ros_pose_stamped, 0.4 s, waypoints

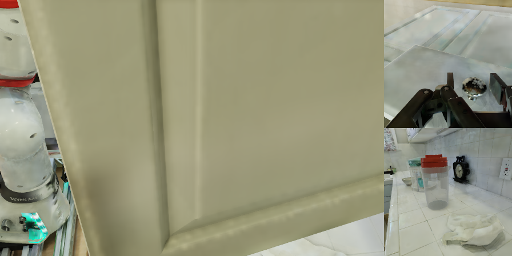R 208 42 -134, 30 -46 -84, 8 89 -46, 50. Camera 285 -753 829, 10 75 -65, 99 -14 0
pose: {position: {x: 0.2076, y: 0.0421, z: -0.1338}, orientation: {x: 0.000, y: 0.958, z: -0.238, w: 0.158}}
gripper: {position: 0.0500}

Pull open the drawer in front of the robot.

pose: {position: {x: 0.1999, y: 0.0614, z: -0.1043}, orientation: {x: -0.001, y: 0.958, z: -0.239, w: 0.156}}
gripper: {position: 0.0504}
